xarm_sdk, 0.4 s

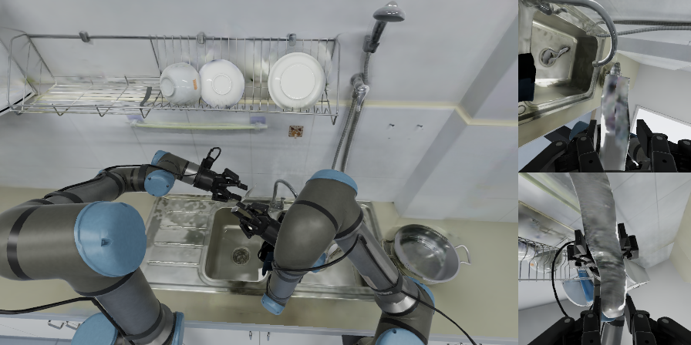R 388 59 422, 45 86 23, -38 42 -83, 31. L 474 55 399, -5 -90 -42, 24 -42 87, 51. Camera -104 -39 1162, 67 4 -75, 5 -100 0
right.set_servo_cartesian([388.3, 59.0, 422.1, -74.3, 31.0, -19.3])
right.set_gripper_position(297)
left.set_servo_cartesian([474.2, 55.3, 398.8, 115.9, 13.5, 3.4])
left.set_gripper_position(490)

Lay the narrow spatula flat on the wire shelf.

right.set_servo_cartesian([388.3, 59.0, 421.8, -74.2, 31.0, -19.2])
right.set_gripper_position(5)
left.set_servo_cartesian([469.8, 42.5, 392.3, 115.9, 13.7, 3.4])
left.set_gripper_position(99)
